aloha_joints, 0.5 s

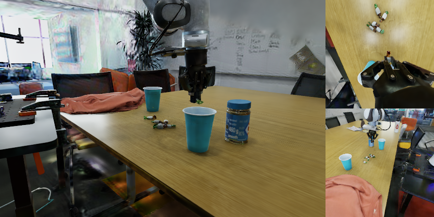R joints -3 44 -16 -101 18 146 57, 629 -195 130, 3 -1 -100, 100 6 3, 18. Camera 158 -759 267, 50 83 -23, 86 -51 0
[-0.044, 0.774, -0.272, -1.770, 0.321, 2.556, 0.986, 0.21]

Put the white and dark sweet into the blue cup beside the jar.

[-0.132, 0.658, -0.290, -1.872, 0.289, 2.516, 0.827, 0.00]
